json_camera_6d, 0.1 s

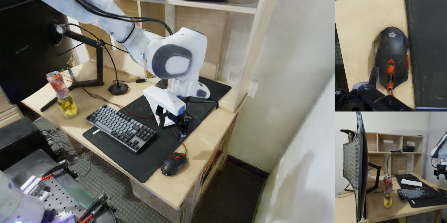R 8 82 654, -19 86 47, -70 -45 56, 88. Camera 632, -1 -77 -64
{"arm": {"position": [0.008, 0.082, 0.654], "rotation": [-0.694, 0.223, -0.685, -0.696, -0.453, 0.557], "gripper": 0.088}}

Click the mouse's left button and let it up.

{"done": true}
